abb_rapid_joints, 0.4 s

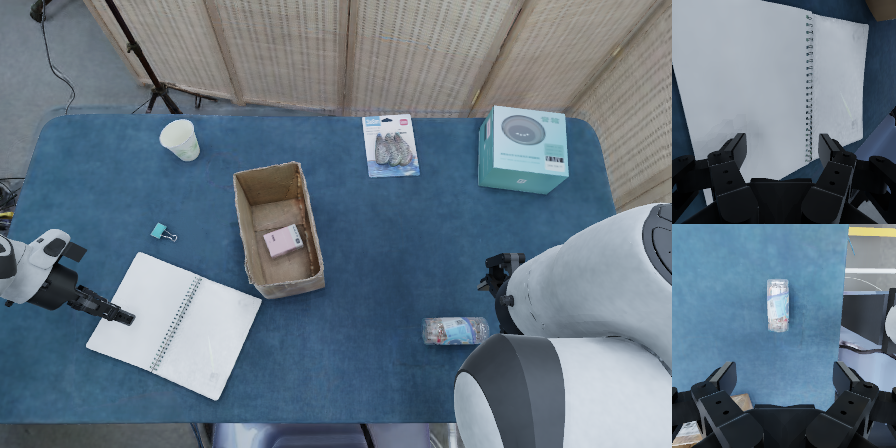R joints 1 -40 -1 -154 -1 113 46, 331 -251 319, 1 0 -100, -100 0 -1, 85. L joints 18 22 10 -130 -29 117 28, 382 368 61, -26 -55 -79, -32 -73 61, 64. Camera 267 -33 863, 35 -2 -94, -1 -100 2
T_ROB_R: MoveAbsJ [0.8,-40.4,-0.9,-153.6,-0.9,113.3,45.8], vmax, fine, tool0;
T_ROB_R: g_MoveTo 84.9;
T_ROB_L: MoveAbsJ [17.6,22.5,10.2,-129.8,-28.6,116.6,28.5], vmax, fine, tool0;
T_ROB_L: g_MoveTo 63.7;

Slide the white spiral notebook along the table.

T_ROB_L: MoveAbsJ [17.7,24.3,10.3,-128.3,-29.6,116.3,29.8], vmax, fine, tool0;
